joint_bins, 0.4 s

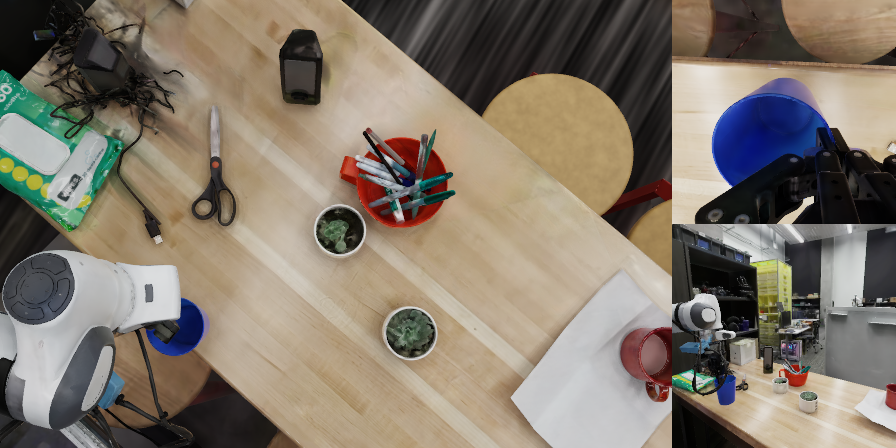R joints 3 -22 25 -157 4 136 24, 337 150 130, 0 -11 -99, 1 99 -11, 4. Camera 498 -44 1159, 9 7 -99, 63 -78 0

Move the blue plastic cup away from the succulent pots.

127 129 128 128 127 129 127 1
